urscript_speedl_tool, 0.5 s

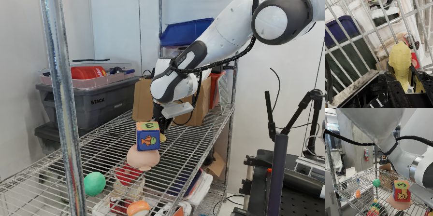R -15 450 973, -11 99 13, -76 0 -65, 24. Camera 469, 0 31 95, 100 0 0

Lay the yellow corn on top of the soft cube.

speedl(in_tool([0.002, 0.000, 0.001, 0.00, 0.00, 0.00]), a=5)
rq_move(254)
